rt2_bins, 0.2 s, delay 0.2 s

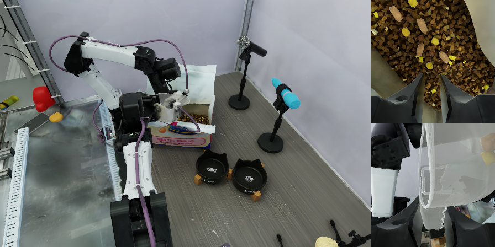R 84 117 315, 46 87 -19, 4 -23 -97, 27. L 184 203 136, 21 -34 -91, -83 -56 1, 17. Camera 8 -529 843, 24 65 -72, 94 -34 0

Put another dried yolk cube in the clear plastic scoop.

0 128 128 128 128 128 128 255 128 128 127 128 127 128 205
